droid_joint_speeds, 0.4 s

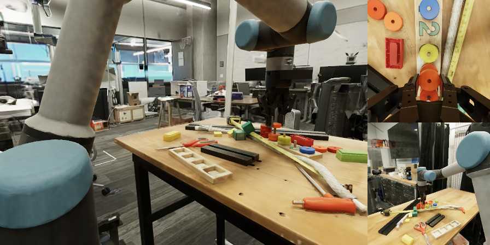R joints -191 -70 90 -110 -90 99, 626 17 77, -1 0 -100, -94 34 1, 33. Camera -15 -306 218, 62 76 -21, 77 -64 -2

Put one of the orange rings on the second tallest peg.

[0.00, 0.01, 0.01, -0.02, 0.00, 0.00, 1.00]
